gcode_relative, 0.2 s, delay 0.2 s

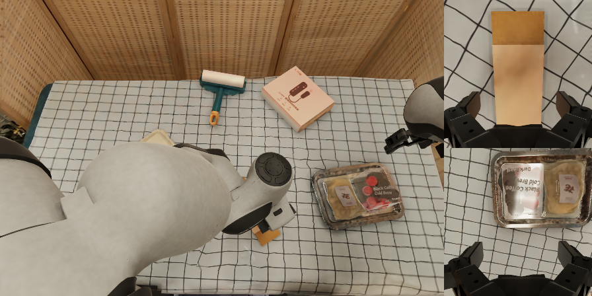R 428 -446 213, 0 -1 -100, -22 98 -1, 85. L 290 -84 49, 0 -1 -100, -55 84 0, 85. Camera 117 2 839, 41 2 -91, 5 -100 0

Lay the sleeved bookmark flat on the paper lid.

T1 G91 G1 X0.0 Y0.0 Z0.0 A0.0 B0.0 C0.0 S85.0
T2 G91 G1 X-0.2 Y0.5 Z-4.9 A0.0 B0.0 C0.0 S84.5
